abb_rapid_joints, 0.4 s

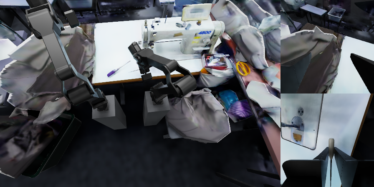R joints 27 68 33 -39 15 105, 216 -108 48, 36 -10 -93, -92 -18 -33, 9. L joints 20 71 83 -53 -1 0, 321 290 321, 71 27 -65, 35 -94 0, 85. Camera -237 -32 774, 36 -4 -93, -11 -99 0
T_ROB_R: MoveAbsJ [27.0,67.7,32.6,-38.7,14.6,105.2], vmax, fine, tool0;
T_ROB_R: g_MoveTo 8.9;
T_ROB_L: MoveAbsJ [20.2,70.9,82.7,-52.6,-0.5,-0.1], vmax, fine, tool0;
T_ROB_L: g_MoveTo 85.3;

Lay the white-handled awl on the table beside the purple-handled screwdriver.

T_ROB_R: MoveAbsJ [39.8,95.0,58.5,-45.6,15.9,110.6], vmax, fine, tool0;
T_ROB_R: g_MoveTo 0.0;
